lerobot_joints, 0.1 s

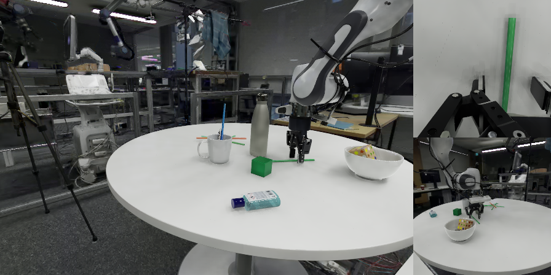R joints -19 30 9 -123 -8 151 -67, 559 -90 12, 0 -1 -100, -90 44 0, 60. Camera 80 622 305, 81 -52 -26, -54 -84 1
{"j1.pos": -19.0, "j2.pos": 30.0, "j3.pos": 9.4, "j4.pos": -122.7, "j5.pos": -8.4, "j6.pos": 151.3, "j7.pos": -66.8, "grip.pos": 69}

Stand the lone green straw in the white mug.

{"j1.pos": -19.4, "j2.pos": 30.3, "j3.pos": 9.6, "j4.pos": -122.4, "j5.pos": -8.2, "j6.pos": 151.5, "j7.pos": -67.4, "grip.pos": 69}
